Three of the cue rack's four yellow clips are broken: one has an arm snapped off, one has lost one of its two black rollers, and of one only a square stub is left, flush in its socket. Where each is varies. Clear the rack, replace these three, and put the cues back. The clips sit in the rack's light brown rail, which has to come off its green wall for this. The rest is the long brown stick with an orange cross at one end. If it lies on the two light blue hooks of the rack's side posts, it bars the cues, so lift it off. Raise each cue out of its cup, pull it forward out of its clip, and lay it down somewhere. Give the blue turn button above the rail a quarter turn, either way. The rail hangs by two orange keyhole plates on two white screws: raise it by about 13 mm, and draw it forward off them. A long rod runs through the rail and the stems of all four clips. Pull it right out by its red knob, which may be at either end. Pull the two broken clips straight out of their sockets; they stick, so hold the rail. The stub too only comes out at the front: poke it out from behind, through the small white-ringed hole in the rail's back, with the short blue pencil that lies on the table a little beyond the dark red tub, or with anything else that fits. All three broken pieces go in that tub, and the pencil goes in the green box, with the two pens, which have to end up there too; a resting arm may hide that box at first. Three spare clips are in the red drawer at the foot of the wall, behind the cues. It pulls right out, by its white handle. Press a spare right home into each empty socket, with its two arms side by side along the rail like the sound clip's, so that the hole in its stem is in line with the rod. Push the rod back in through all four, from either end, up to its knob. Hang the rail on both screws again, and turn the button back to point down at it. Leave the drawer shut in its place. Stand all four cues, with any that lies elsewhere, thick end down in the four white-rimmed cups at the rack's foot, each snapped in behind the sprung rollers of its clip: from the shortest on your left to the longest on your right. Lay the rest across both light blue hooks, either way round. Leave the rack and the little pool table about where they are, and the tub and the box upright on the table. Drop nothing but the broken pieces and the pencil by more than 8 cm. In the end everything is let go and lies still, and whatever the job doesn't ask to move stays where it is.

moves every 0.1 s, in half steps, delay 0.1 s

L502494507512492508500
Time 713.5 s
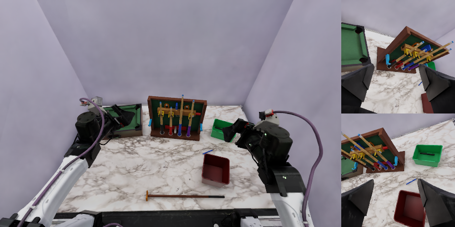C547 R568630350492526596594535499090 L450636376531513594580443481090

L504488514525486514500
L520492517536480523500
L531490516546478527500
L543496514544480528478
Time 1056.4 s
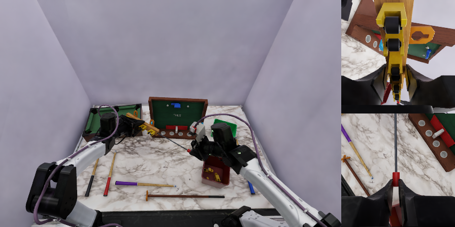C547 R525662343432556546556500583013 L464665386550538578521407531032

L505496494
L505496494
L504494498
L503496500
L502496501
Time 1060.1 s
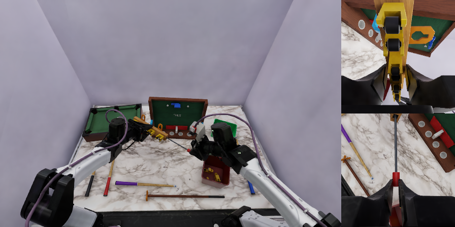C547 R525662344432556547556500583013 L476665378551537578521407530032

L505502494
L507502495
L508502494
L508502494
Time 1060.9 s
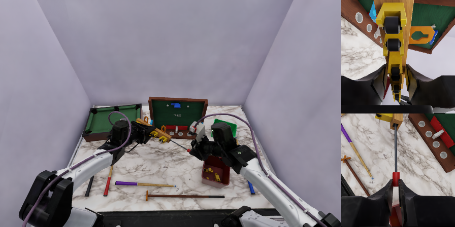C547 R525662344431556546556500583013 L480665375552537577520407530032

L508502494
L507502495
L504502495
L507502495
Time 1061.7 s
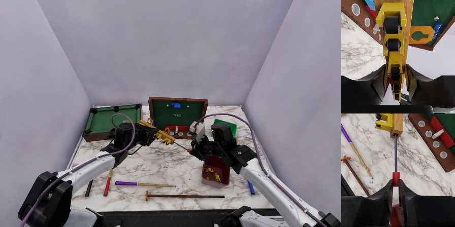C547 R525662344432556546556500583013 L485665372552536577520407530032

L505502494
L507502495
L507502495
L507502495
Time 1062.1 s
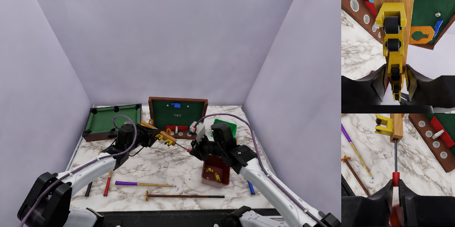C547 R525662344431556546556500583013 L487665371552536577520407530032

L507502495
L507502495
L507502495
L507502495
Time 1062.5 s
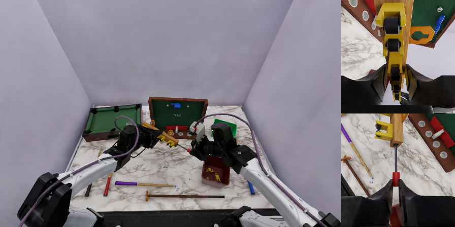C547 R525662344432556546556500583013 L489665369552536577520407530032

L507502495
L505502497
L507502495
L507502495
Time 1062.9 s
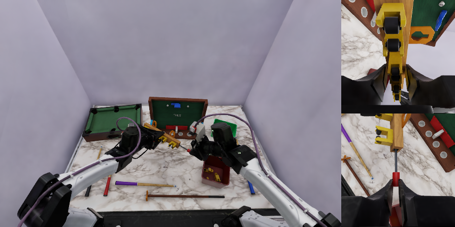C547 R525662344432556546556500583013 L491665368552536577520407530032

L505504494
L505504494
L505504494
L505502497
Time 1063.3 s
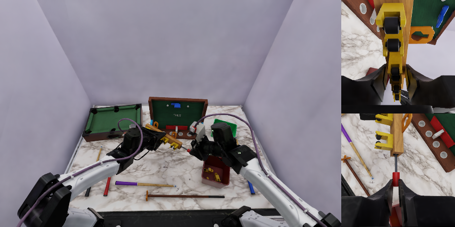C547 R525662344431556546556500583013 L493665366552536578520407530032

L507504495
L507504495
L507504495
L507504495
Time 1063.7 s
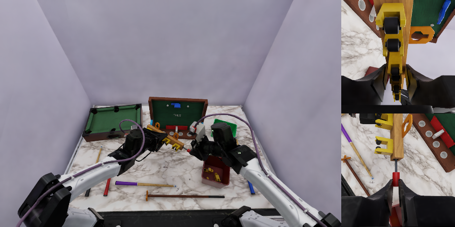C547 R525662344431556546556500583013 L496665365552536578520407530032

L507504495
L507504495
L508504494
L508504494499496502490
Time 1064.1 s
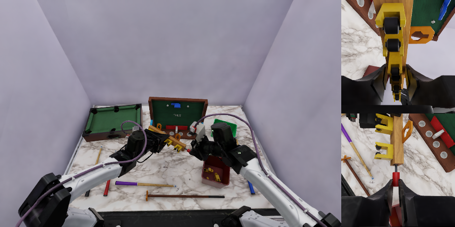C547 R525662343431556546556500583013 L498665363552536578520407530032

L507504495
L507504495
L510506495
L510506495
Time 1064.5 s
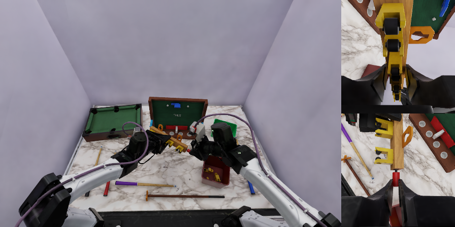C547 R525662343431556546556500583013 L500664362552536578520407530032

L510506495
L510506495499498502490
L514506491499502502490
L518506486
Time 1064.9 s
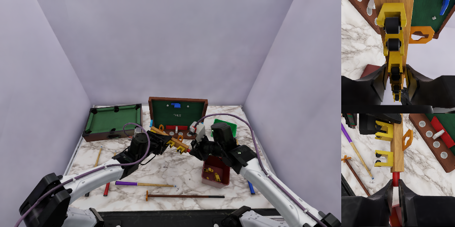C547 R525662343431556546556500583013 L500664361551536579519407530032

L518506486
L518506486497506500490
L518506486497506500490
L518506486497506500490
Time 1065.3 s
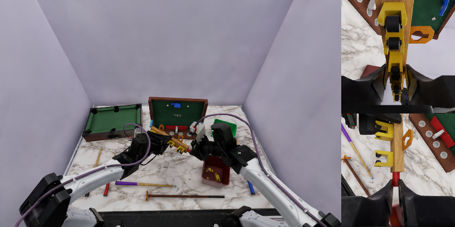C547 R525662343431556546556500583013 L500664361550535579519407530032

L518506486497506500490
L518506486497506500490
L516506488497508500490
L516506488497508500490
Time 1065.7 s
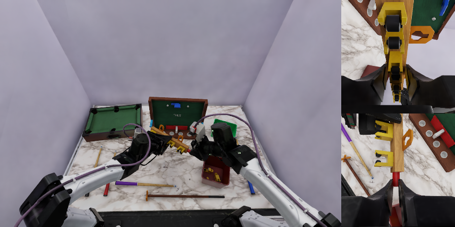C547 R525662343432557546556500583013 L501664361549536579519407530032

L515506489497508500490
L515504489497508500490
R501502498500502500490 L511504494497504500490
R504504498498502499490 L506504500499502502490
R504506498 L502504501
R504504501 L503504500
R502502501 L504504498
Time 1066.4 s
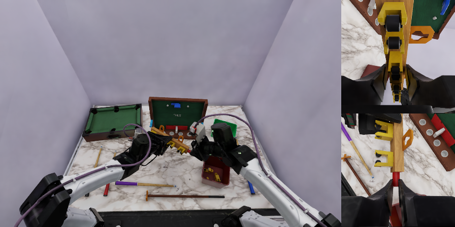C547 R525663343432557546556500583013 L501665361549536579520407530032

R502502501500502500509 L504504498
L504504498
L504504498
L503504500
L503504500
L503504500
L503504500
L503504500
L503504500
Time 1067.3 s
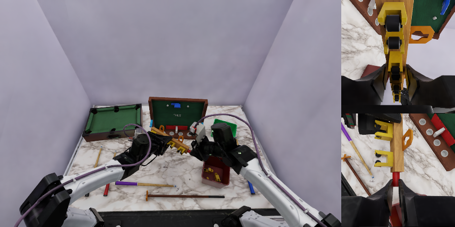C547 R525663343432557546556501583013 L501665360549536579520407530032

L503502500
R500502500500500500514 L503502500
hold
hold
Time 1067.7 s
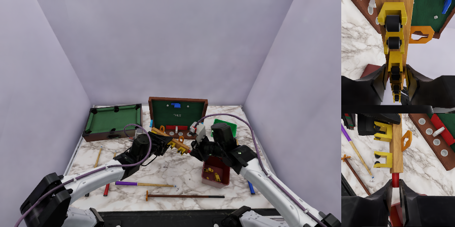C547 R525662343432557547557501582021 L502665359551537578520407531032

R498504496498498499489 L489498512
R498504496498498499488 L487496515502494501490
R500504497498498499491 L487496515502494501490
R501504498 L488496511
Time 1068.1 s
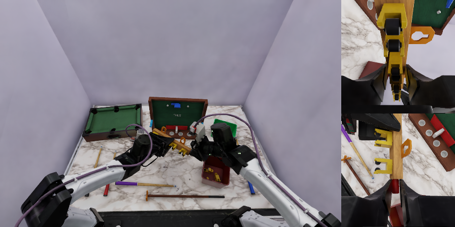C547 R525662343432557547557501582017 L503665359552537577520407531032

R503504497 L489498509
R503506497 L492498506
R503504497 L492498506
R503506497 L492498506
R503506497 L492500506
R503506497 L493500505
R503506497 L496498505
R503506497498500499517 L499498502
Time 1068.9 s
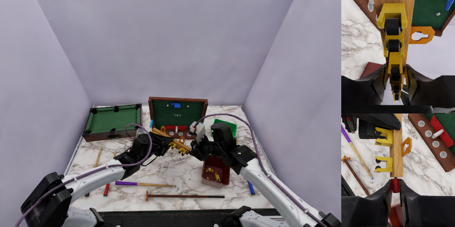C547 R525662343432556547557500582016 L502665359552537577521407531032

R503506497498500499517
R501506496498500499513
R500504494 L499496502
R498502496 L499496502
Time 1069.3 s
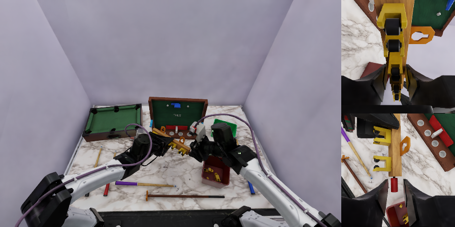C547 R526662344432557547557499582033 L502666359552537577521407531032

R498500496 L499496502
R498500496 L499496502
R498500496
hold
L500496500
hold
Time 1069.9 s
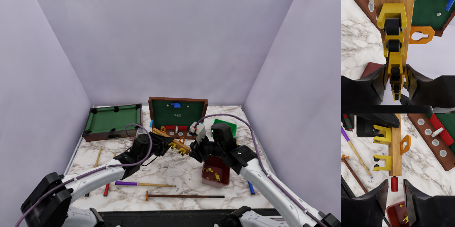C547 R526663344433557547557500582033 L502666359552537577521407531032

hold
hold
hold
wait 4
R500498500500500500467
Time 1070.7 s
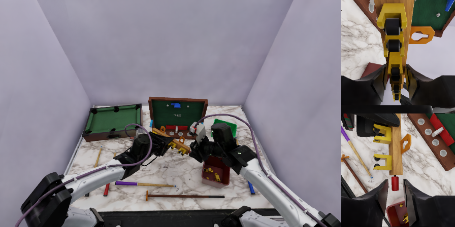C547 R526663343433557547557500582033 L502666360551537577521407531032

R500498500500500500467
R500498500500500500478
R500498500500500500487
R500498500500500500487
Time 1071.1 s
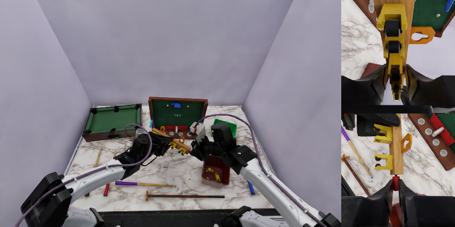C547 R526663343433557547557500582013 L502666360551537578521407531032

R500498500500500500487
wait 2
R496498505
R491498508
R491498508
R491498508
R491498508
R491498508
R491498508
R492496506
R493496505
